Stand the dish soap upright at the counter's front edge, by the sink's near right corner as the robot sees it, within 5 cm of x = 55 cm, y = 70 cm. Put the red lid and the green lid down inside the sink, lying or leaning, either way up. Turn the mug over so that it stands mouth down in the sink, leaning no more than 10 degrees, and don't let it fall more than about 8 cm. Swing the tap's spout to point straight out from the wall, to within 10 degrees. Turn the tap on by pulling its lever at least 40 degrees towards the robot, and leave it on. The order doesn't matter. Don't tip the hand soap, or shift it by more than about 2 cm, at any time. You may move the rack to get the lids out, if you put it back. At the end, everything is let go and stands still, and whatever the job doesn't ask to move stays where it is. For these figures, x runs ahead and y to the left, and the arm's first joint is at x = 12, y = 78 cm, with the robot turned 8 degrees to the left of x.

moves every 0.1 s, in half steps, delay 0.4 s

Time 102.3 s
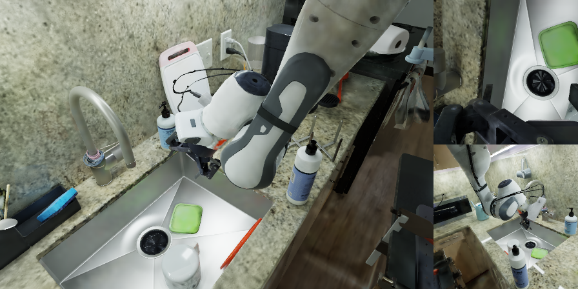C541 R476630382454586524576552460086e568497334

R499482513506502507500
R494484515506500507500
R490484515506500507500
R487484516506500507500
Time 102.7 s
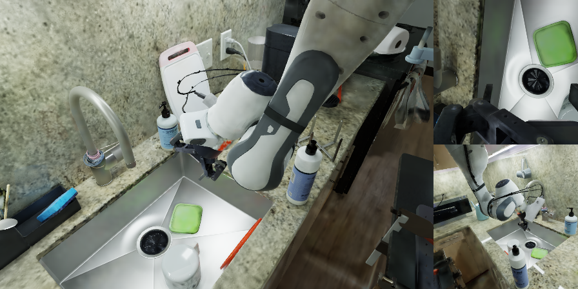C541 R479630380454586523576551460086e569496333

R485484518506500507500
R485484518506500507500
R487488516504500506500
R489492511
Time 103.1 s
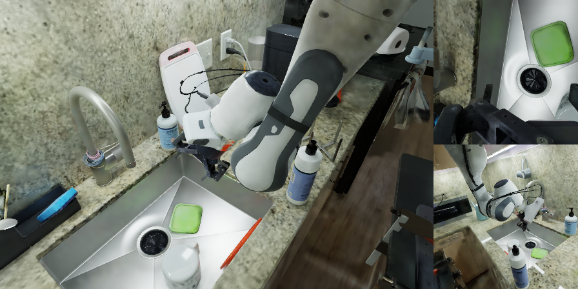C541 R481630379455586523576551460086e570495333

R491496507
R493500506
R494502504
R497504503
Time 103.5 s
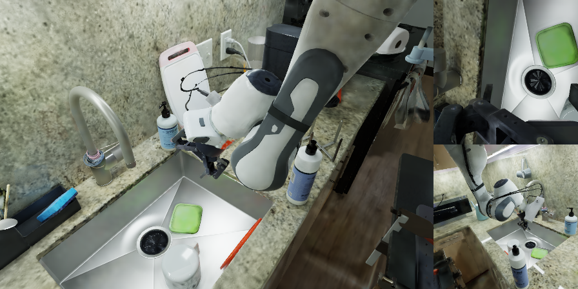C541 R480628381453584525574554460086e570495333

R499506502
R499506502
R499506502
R499506502
